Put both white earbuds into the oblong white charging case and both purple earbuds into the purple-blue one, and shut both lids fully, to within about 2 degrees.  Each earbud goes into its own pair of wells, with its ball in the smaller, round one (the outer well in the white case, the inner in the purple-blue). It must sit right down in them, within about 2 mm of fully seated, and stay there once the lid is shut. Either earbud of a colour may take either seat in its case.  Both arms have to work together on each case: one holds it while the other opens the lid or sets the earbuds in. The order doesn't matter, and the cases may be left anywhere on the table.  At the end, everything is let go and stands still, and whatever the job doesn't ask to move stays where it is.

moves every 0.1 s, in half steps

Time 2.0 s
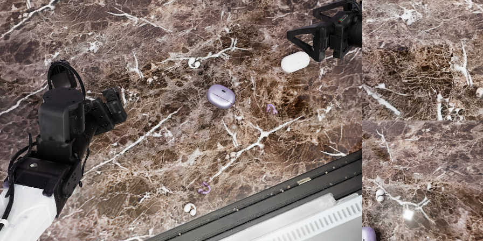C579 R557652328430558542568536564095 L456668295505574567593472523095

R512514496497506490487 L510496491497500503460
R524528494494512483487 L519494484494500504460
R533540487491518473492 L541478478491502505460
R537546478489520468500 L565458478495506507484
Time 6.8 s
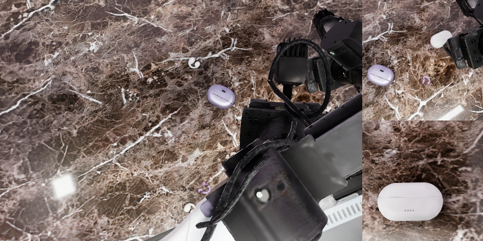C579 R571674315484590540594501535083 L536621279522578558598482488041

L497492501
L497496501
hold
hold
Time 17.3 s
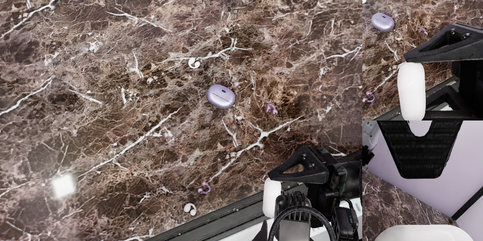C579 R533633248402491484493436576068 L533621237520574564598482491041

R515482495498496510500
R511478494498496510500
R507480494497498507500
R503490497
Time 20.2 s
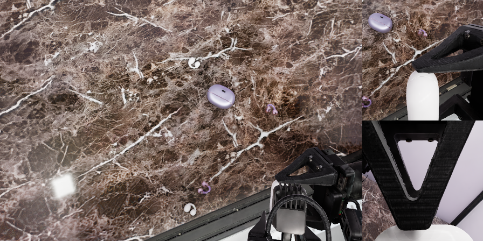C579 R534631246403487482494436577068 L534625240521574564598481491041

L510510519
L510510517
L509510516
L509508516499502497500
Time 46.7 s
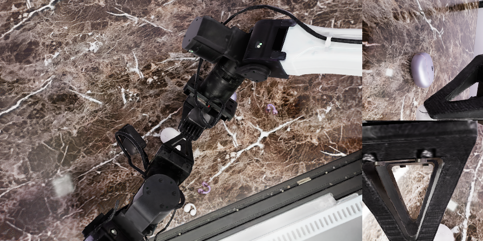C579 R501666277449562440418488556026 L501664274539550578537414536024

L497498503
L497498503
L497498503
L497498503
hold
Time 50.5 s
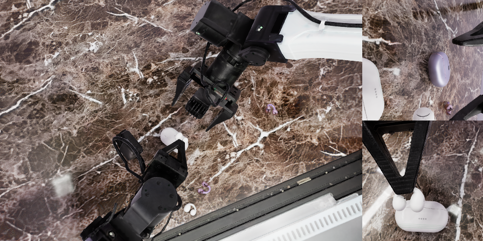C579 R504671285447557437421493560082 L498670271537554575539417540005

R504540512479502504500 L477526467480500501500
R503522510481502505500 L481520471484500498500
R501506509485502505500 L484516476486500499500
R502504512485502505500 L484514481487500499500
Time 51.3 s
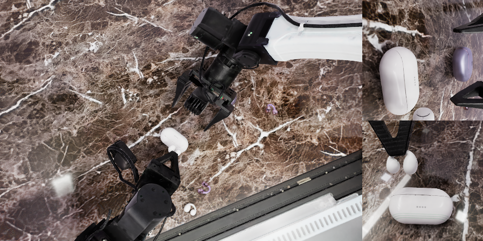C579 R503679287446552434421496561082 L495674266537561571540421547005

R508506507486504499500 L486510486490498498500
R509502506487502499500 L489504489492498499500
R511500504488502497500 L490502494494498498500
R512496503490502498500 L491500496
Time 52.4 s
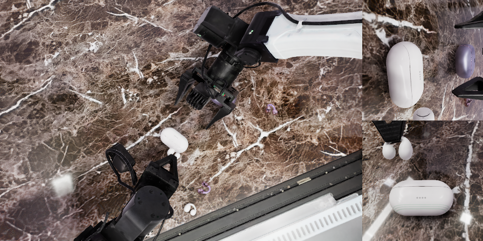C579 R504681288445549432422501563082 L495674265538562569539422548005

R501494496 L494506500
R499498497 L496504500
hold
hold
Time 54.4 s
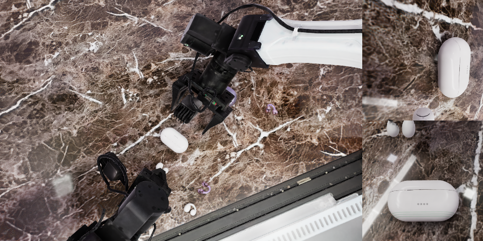C579 R502681285455567441422503562082 L488677257529580553550440562005

R499492487549504459500 L453514429450514538500
R502492490549506459500 L450514426449514540500
R506498491549506457500 L450512426449516540500
R506518490542506461500 L449512423448516539500
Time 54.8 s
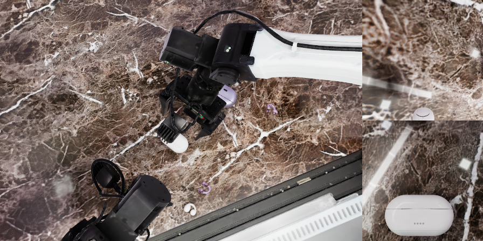C579 R498676281465583456422500562082 L483678249518592535561462570005

R504534491536508465500 L447514423447516541500
R502548490525506475500 L457518435454514533500
R497546492517506485500 L466518450465512527500
R490538492510504496500 L477516465475510520500
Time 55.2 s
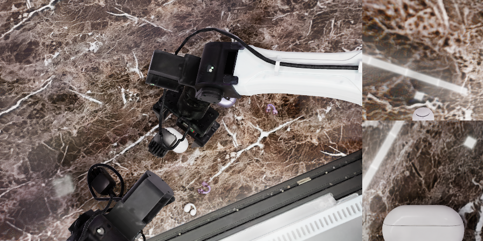C579 R497682278474589463422503563082 L478681242506598517568484572005

R486524497509504499500 L486510477482508512500
R484520496508504501500 L496508490488506508500
R486520497508504501500 L501508496494504504500
R489522496508502501500 L503512499494504504500
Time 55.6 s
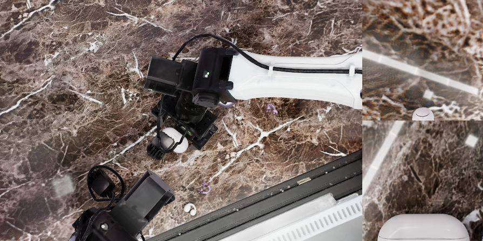C579 R496684277474590464422503563082 L477683240503599513569489572005

R489522496508502501500 L506514502
R493520497508502501500 L504512501
R495520496507502499500 L503510499
R497522497507502499500 L501510498
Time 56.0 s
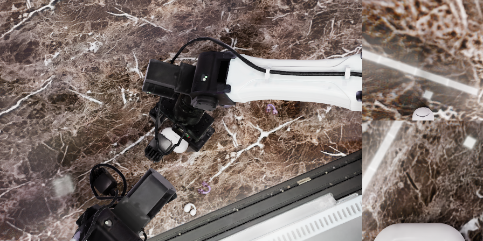C579 R495685277473589464422502563082 L477684241503599513569488572005

R501522496506502496500 L496508494497504503500
R503518497506502496500 L493508491494504504500
R503514497508502497500 L492508488493504506500
R503510499507502499500 L490508487493504506500
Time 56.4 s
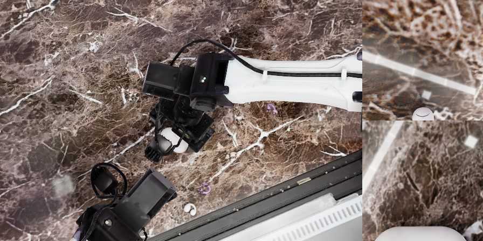C579 R495687276474589464422503563082 L478684242504599514569487572005

R503510499507502499500 L493508486493504506500
R503510499507502499500 L493508486493504506500
R503510499507502499495 L493508486493504506500
R504510500505502498495 L492508488493504506500
R504508500505502498491 L492508488493502506500
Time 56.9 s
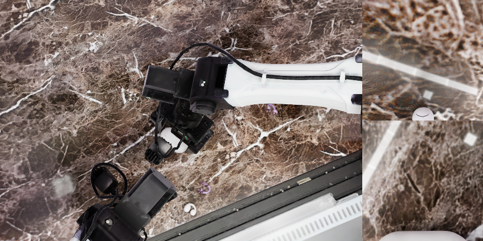C579 R495688276474590465423502563077 L478684242503599513569488571005

R501502503503500499491 L494506489494502504500
R500498504502500501491 L494504489494502504500
R499494502500500500491 L495504491
R499494502500500500491 L494504493
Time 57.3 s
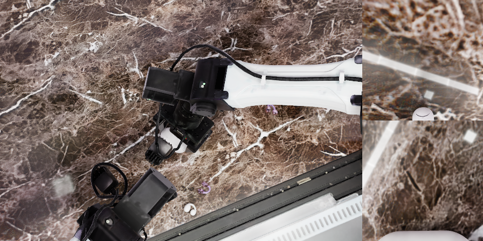C579 R496689276475591467423502564069 L478685241503599513570489571005

R499494502500500500495 L494504493
R499494502500500500495 L494504493
R499494502500500500495 L494504493
R499494502500500500506 L494504493
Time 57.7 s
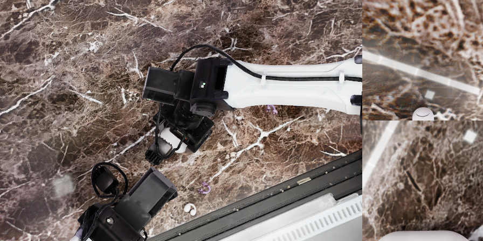C579 R496689276475591467423502564068 L478685241503599512570489571005

R499494502 L494504493
R497494501 L494504493
R497494501 L494504493
R496494500 L494504493
R496496500 L494504493
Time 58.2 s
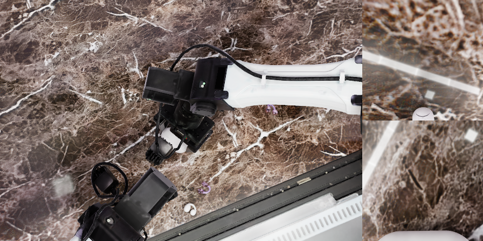C579 R496688276475591467423503564068 L478685241503599512570489570005

R496496500 L494504493
L494504493
L494504493
L494504493
L494504493
L494504493
R507488499 L499502497500500500500
R513474499497500497500 L503500503
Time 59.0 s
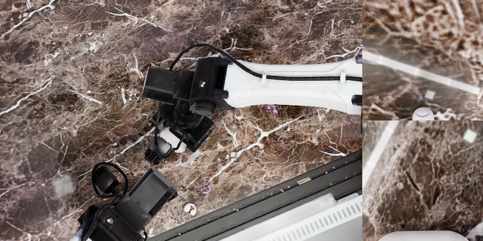C579 R495688276475591467423502564068 L478685241503599512570489570005

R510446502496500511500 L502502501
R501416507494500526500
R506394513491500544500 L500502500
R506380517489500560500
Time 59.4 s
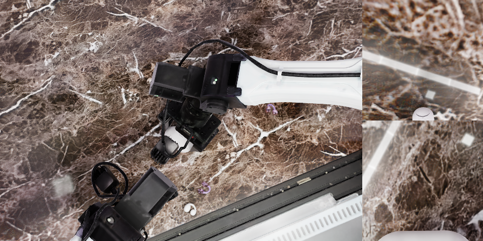C579 R499681276470589466423499564068 L478685241503599512570490570005

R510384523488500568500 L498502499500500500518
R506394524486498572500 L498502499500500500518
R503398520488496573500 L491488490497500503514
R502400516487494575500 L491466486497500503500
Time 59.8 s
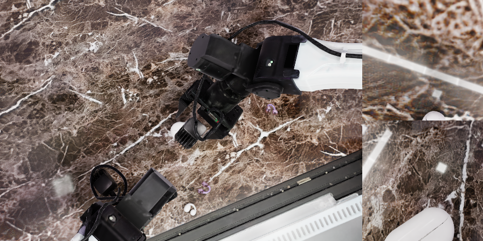C579 R504669281447576463428483567065 L476686239499600507571495570022

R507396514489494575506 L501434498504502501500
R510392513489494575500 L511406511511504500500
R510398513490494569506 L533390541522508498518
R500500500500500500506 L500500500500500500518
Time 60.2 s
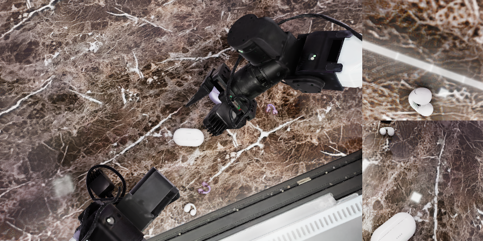C579 R507659284428557460435467569060 L476677239497600506572498569034

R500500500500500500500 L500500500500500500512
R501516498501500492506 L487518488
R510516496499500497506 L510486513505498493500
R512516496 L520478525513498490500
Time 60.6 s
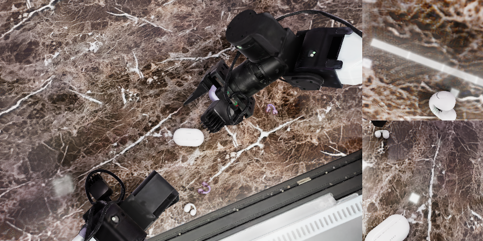C579 R506658284429558461435467569055 L473681235491600500573506569040

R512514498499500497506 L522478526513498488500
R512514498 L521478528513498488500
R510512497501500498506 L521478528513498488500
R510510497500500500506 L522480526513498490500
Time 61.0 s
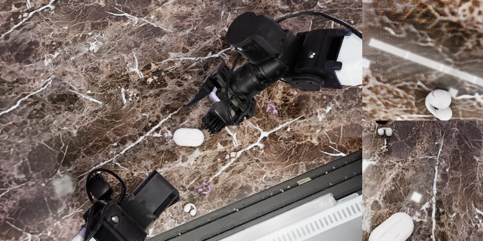C579 R507660284430559460435469569051 L474680235493600501573505569040

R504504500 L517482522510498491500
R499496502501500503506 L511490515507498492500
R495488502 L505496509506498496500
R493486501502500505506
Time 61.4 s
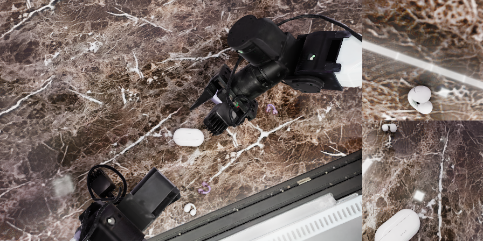C579 R508662283430560460434470569047 L476678238497600505572499569040

R495488502502500505506
R495488502 L497504497
R497490503501500503506 L495504496
R497494501 L496504494
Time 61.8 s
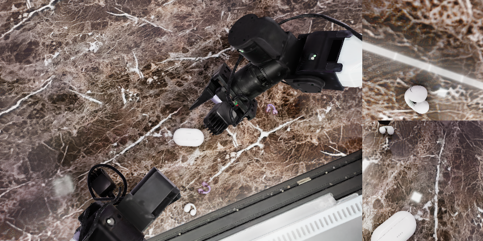C579 R507661284429559460435468569042 L476678238497600506572498569040

R497496501500500500506 L496504494
R498498499500500500506 L495504496
L495504496
R499498502500500500506 L495504496
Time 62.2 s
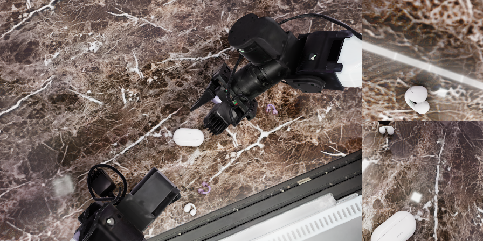C579 R507660284429559460435468569037 L476678238497600506572498569040

L495504496
R499498502500500500506 L496502499
R498498499500500500506 L496502499
hold
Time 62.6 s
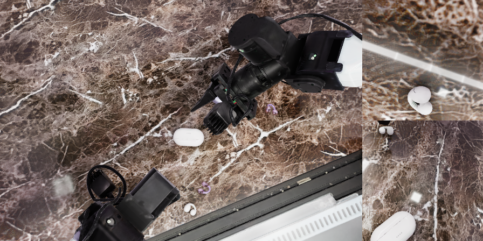C579 R507660284429558461435468569033 L476678238497600505572499570040

R500498500500500500506
hold
R500500500500500500506
R501502498500500500506
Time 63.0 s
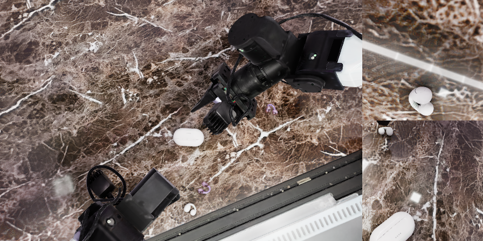C579 R507660284429558461435468569028 L475679238496600505572499570040

hold
R500500500500500500506
hold
R500500500500500500506
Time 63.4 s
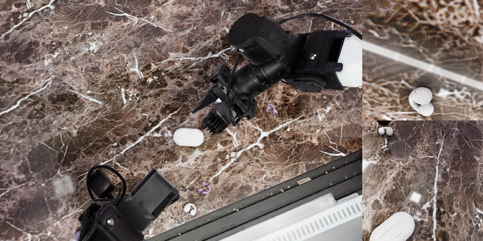C579 R507660284429558461435468569024 L475679238496600505572499570040

R500500500500500500506
hold
R500500500500500500506
hold
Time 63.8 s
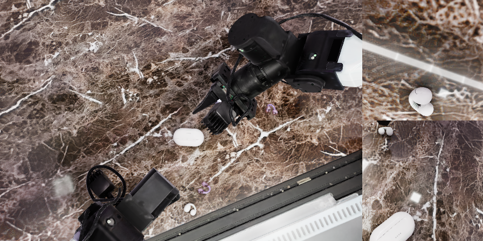C579 R507660284429558461435468569019 L475678238496600505572499570040

R500502500500500500506
R500500500500500500506
hold
R500500500500500500506
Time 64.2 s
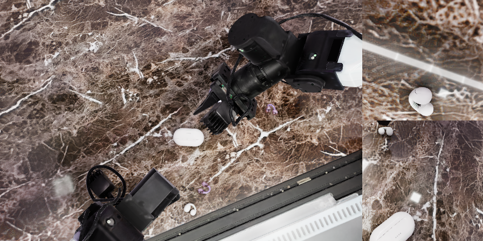C579 R507660284429558461435468569015 L475678238496600505572499570040

hold
R500500500500500500506
R500500500500500500506
hold
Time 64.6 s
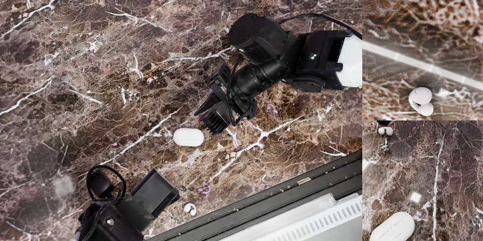C579 R507660284429558461435468569010 L475678238496600505572499570040

R500500500500500500506
hold
R500500500500500500506
R500500500500500500506
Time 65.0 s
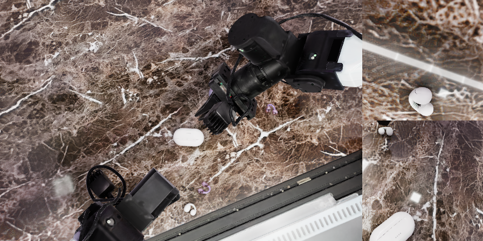C579 R507660284429558461435468569006 L475678238496600505572499570040

hold
R500500500500500500506
hold
R500500500500500500506
